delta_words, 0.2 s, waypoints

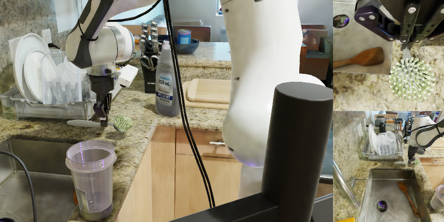R -202 433 937, -2 100 1, 10 -1 100, 6. Camera 644, 0 39 92, 100 0 0

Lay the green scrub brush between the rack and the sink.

R left 3 down 16 away 20 tipnear 1 cw 4 tipright 1 close 6
